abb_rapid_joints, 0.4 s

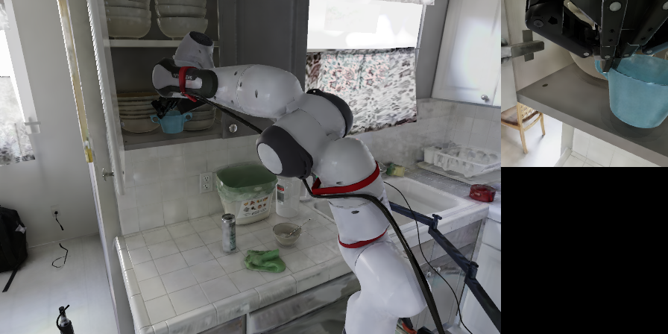R joints -110 -22 115 -80 29 135 -25, 751 241 781, 68 19 -71, 40 -90 15, 4. Camera -382 548 995, 81 -48 -34, -51 -86 0
MoveAbsJ [-110.2,-22.3,114.8,-79.5,29.4,134.8,-24.8], vmax, fine, tool0;
g_MoveTo 3.9;

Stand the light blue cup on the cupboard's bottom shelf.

MoveAbsJ [-117.7,-27.5,118.6,-74.2,34.0,132.4,-26.6], vmax, fine, tool0;
g_MoveTo 0.1;
